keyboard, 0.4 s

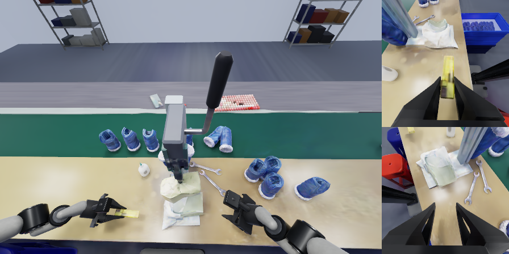R 123 616 124, -60 75 27, 41 0 91, 44. L -281 655 123, 77 64 1, 1 1 -100, 26. Camera 739, -1 76 65, 100 2 0

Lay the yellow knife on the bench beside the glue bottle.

R> a2 f12 w54 e9 z2 L> a14 f15 w53 q1 l2 x26
